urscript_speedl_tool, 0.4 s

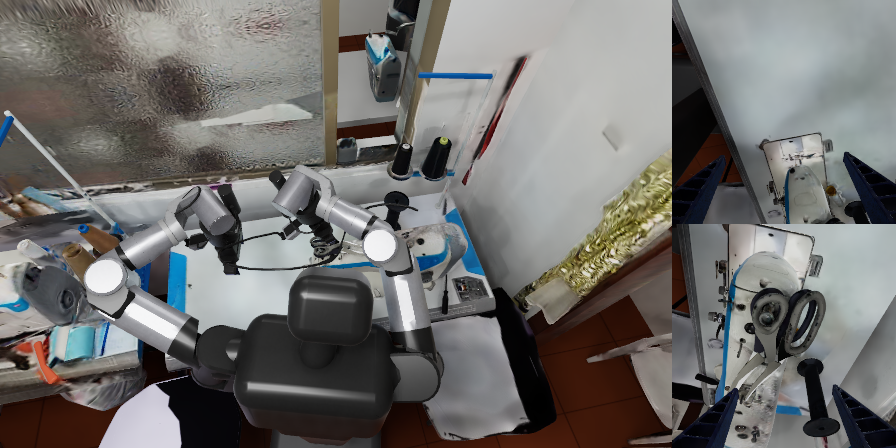R -16 1046 602, 21 97 9, -40 1 92, 80. L -284 1062 519, 0 100 2, -1 -2 100, 103. Camera 1369, 1 86 52, 100 -1 0

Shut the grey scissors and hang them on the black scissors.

halt
